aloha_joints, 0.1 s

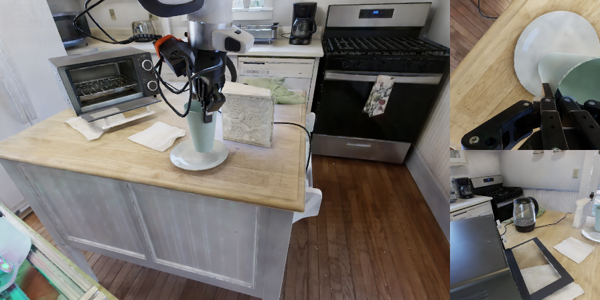R joints 3 2 -33 -131 11 130 -6, 451 -229 152, 3 13 -99, 52 85 12, 4. Camera 15 -555 408, 71 45 -55, 52 -85 -3
[0.057, 0.035, -0.578, -2.287, 0.199, 2.265, -0.099, 0.04]

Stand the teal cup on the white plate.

[0.074, 0.015, -0.559, -2.376, 0.218, 2.379, -0.086, 0.00]
